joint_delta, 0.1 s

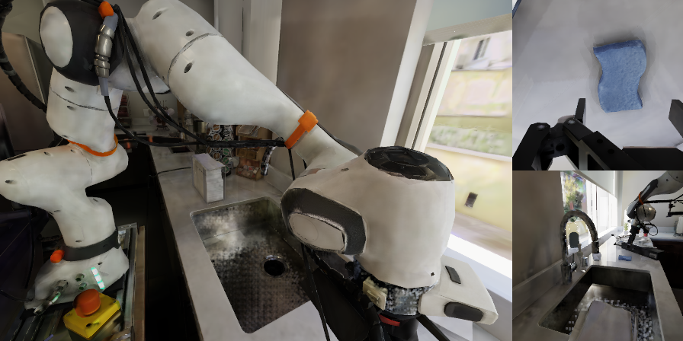R joints -44 29 -7 -101 20 140 -58, 476 -519 109, 23 -3 -97, 10 99 -1, 80. Camera 179 -613 490, 43 84 -33, 89 -44 5

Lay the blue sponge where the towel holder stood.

R501496499497500498500501
